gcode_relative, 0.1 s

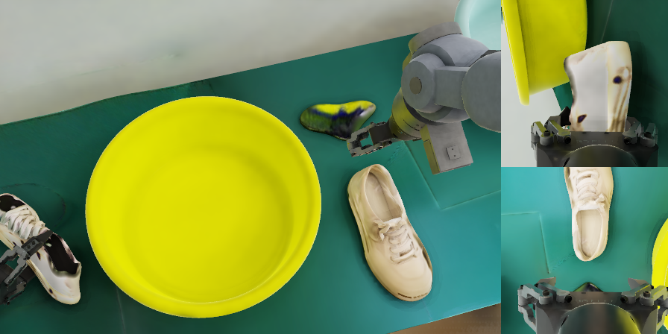R 480 -263 180, 22 -1 -98, -17 98 -5, 103. L 392 329 53, 74 -52 -43, -25 38 -89, 83. Camera 106 -12 943, 42 -3 -91, -8 -100 0

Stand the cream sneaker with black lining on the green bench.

T1 G91 G1 X0.0 Y0.0 Z0.0 A0.0 B0.0 C0.0 S103.1
T2 G91 G1 X-0.3 Y-0.3 Z-1.6 A0.0 B0.0 C0.0 S41.3
